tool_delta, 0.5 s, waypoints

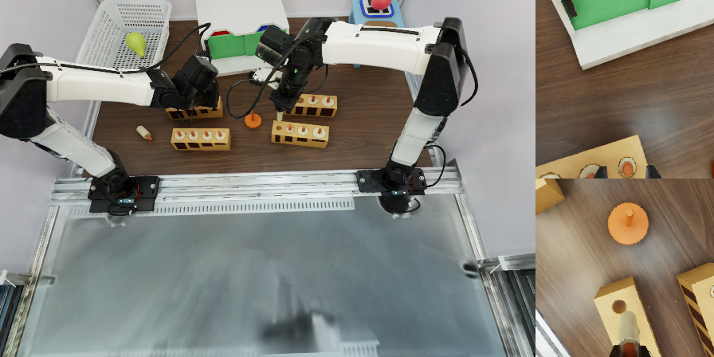R 35 606 477, -20 97 10, 46 0 89, 9. L -181 638 562, 13 68 72, 98 1 -19, 23. Camera 746, 0 92 39, 100 0 0

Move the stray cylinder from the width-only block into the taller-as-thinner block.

R493493512501501498491 L500500500500500500501
